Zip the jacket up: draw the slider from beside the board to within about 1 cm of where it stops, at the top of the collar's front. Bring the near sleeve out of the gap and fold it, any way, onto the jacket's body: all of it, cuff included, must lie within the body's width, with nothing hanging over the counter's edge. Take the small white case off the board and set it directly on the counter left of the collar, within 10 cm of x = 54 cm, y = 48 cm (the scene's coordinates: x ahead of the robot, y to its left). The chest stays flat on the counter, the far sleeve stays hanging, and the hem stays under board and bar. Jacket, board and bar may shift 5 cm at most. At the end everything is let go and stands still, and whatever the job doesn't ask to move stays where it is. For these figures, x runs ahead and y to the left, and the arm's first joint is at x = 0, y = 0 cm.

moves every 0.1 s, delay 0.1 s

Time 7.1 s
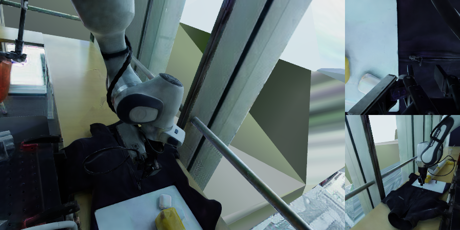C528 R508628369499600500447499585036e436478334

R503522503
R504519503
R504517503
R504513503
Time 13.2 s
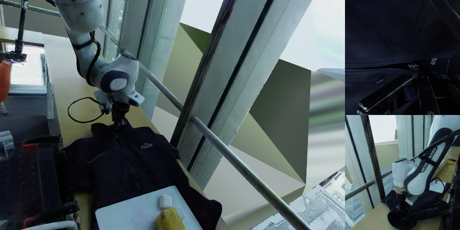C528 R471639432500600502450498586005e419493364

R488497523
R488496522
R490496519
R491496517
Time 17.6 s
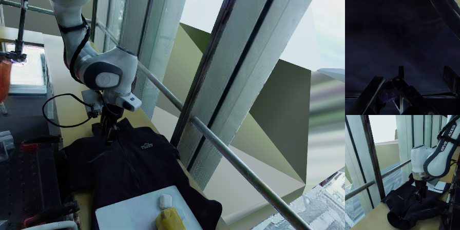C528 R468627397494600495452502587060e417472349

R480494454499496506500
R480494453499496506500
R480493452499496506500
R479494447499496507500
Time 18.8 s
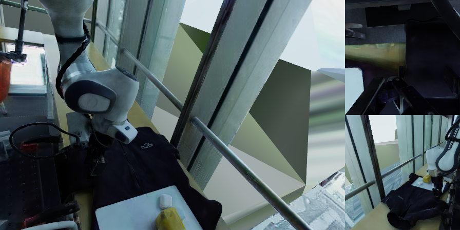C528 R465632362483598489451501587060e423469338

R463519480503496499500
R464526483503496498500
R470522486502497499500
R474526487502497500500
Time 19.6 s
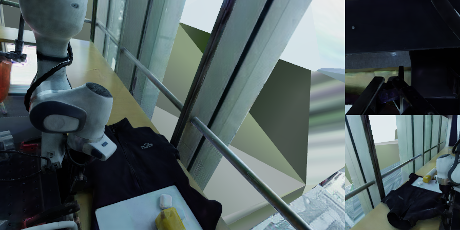C528 R455644355487599491451502587060e428475341

R487517497502496502500
R488515497502497502500
R488512497502497502500
R488510497501497502500
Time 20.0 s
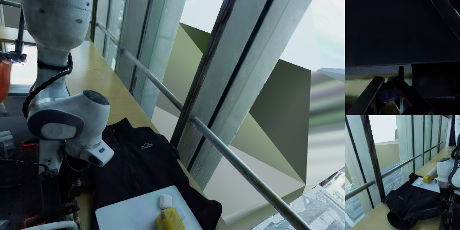C528 R454649354487599491451501587060e431479343

R488509498501496502500
R489509498501496501500
R489510499502497501500
R490507499502497501500
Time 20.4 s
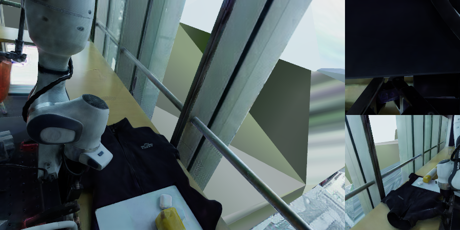C528 R454652354486599491451501587061e432482343

R490504499502497501500
R490501499501497502500
R491499499501497502500
R491498500501497502460
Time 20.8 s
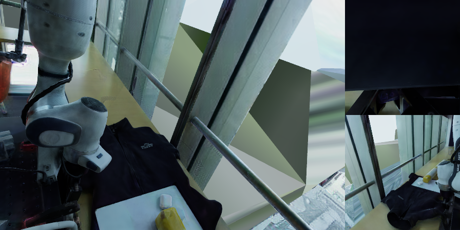C528 R453654354486599491451501587061e433483344

R491498500501497502460
R491498499501497501460
R492498498501498501460
R493498496500499501463
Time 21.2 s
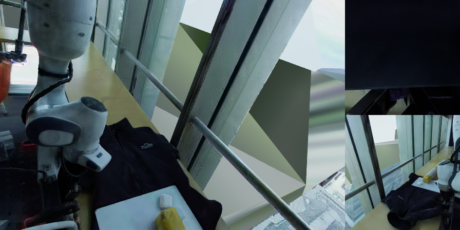C528 R453654355486599492449500586036e433483344

R493498496500499501466
R493498496500499501467
R493498496500499501467
R494498496500499501468
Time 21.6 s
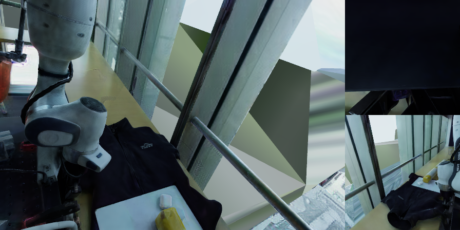C528 R453654354486599492449500586032e434483343

R494498497
R495499498
R496499499
R497499500
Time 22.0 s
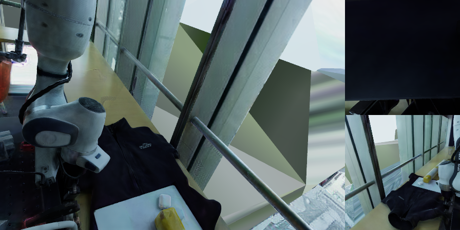C528 R452654353486599492448499585031e434483343

R497499501
R498499501
R498499501
R498499501
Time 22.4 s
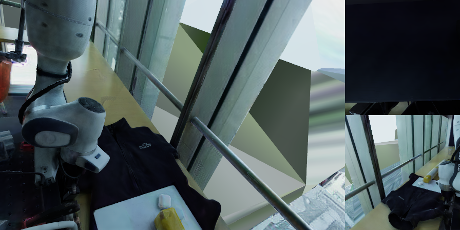C528 R452654353486599492448499585031e434483343

R498499501
R498499501
R498499501
R498499501
R498485500497501504490
R498472499494501509490
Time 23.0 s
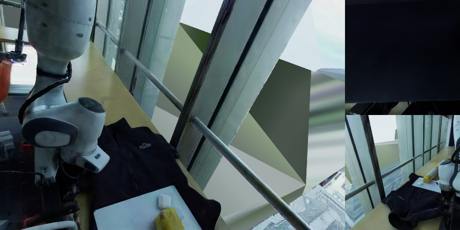C528 R452654353486599492448499585031e433482343

R500459500491501513490
R504449502489500516490
R510446505489500516490
R515447508488500516490
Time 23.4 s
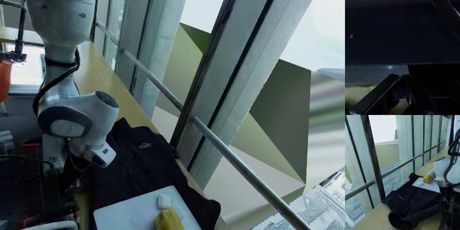C528 R451645353474596486448498586031e430477340

R520451512488500515490
R524454514487500515490
R529459517487500515490
R534463520486500515490
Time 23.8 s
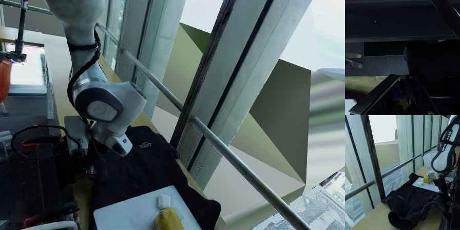C528 R455632356458588479448496586031e428473338

R539470522486500515490
R544478523485500516490
R547487525485499516490
R551493527484499516490
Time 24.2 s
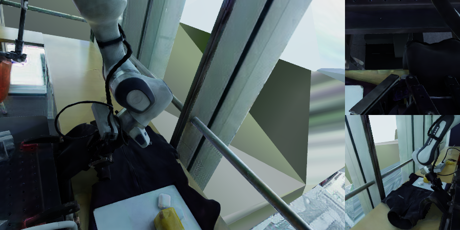C528 R462622361445578471449496586031e431478340

R554502528485499514490
R553508528486499512490
R545511523489499508490
R542514521492499503490
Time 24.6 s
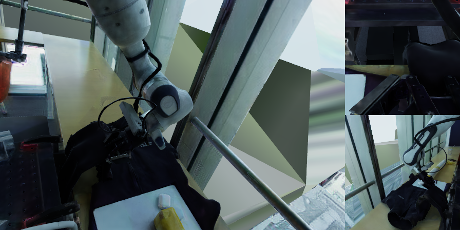C528 R471620366432564464450495586030e440496345

R541514520495499499490
R540511520496499496490
R540512520497499494490
R537513518498499492490
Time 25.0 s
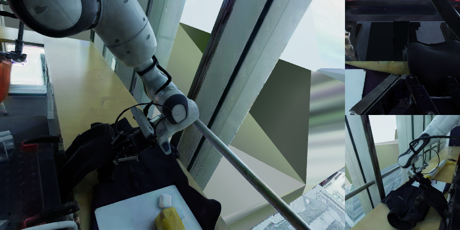C528 R476622369428557461450495586030e444511346

R535515517499499491490
R533517515500499490490
R532519515500499489490
R532521515500499488490
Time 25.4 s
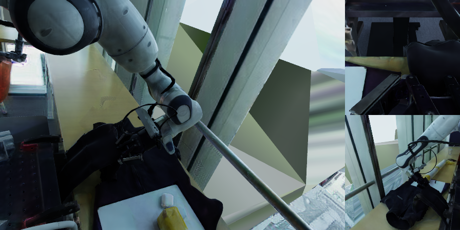C528 R479623371428557461450495586030e445517347

R531522514501499488490
R529522513500499488490
R525521511500499489490
R523520509499499490490
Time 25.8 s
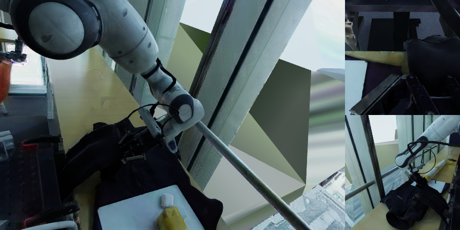C528 R481623373429559462449495586030e445519347

R522520509499499490490
R521520508499499491490
R520519508499499491490
R520519507499499491490
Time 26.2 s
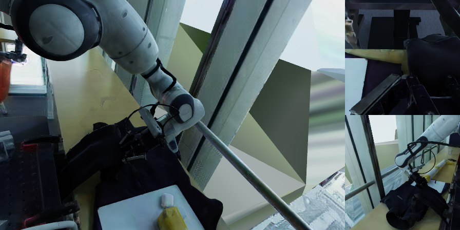C528 R482623373429560462449495586029e445519347

R519519507499500491490
R519519507499500491490
R519519507499500491490
R519519507499500491490
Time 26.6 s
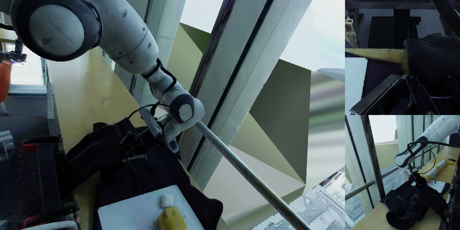C528 R482624373430560462449495586029e445519347

R519519507499500491490
R518519507499500491490
R518518507499500491490
R518518506499500491490
R518518506498500492490
R518518506498500492490
R513513504498500492523
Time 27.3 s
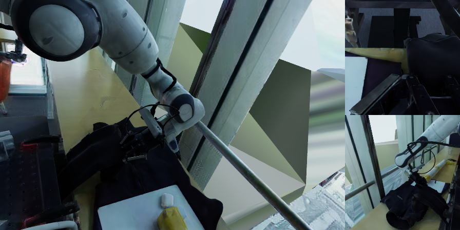C528 R483624373430560462449495586029e445519347

R508509502498500492523
R503504501498500492523
R497499496498500493514
R500485495500500487505
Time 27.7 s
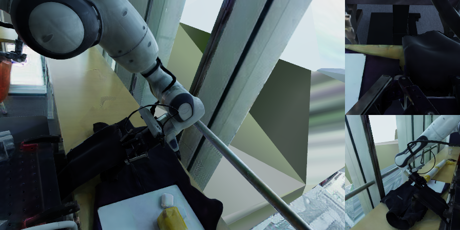C528 R483624374431562463449494586050e445517347

R504469497504500482500
R504460497507500477500
R499451494508500475500
R486458484509500474500
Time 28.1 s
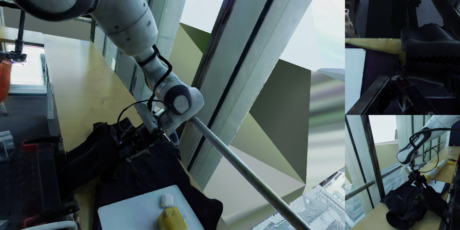C528 R484620376439573469449495586052e441501345

R473468475509500474500
R462488466507500476508
R450507457505501480508
R451518457503501484506
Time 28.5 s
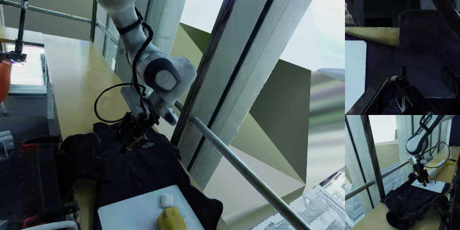C528 R481612375458589480448495585057e431476339

R461524463503501485500
R473523472504501485500
R479523478504501485500
R481524481505501485500
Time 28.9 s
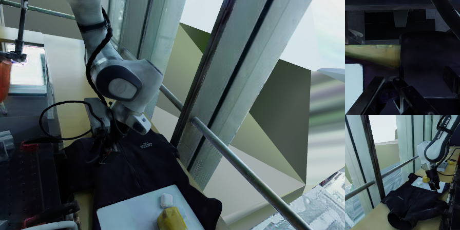C528 R466622365468594484448497585060e423467335

R481525483505501486500
R486519488504502489500
R486520490504502491500
R488522492504502491500
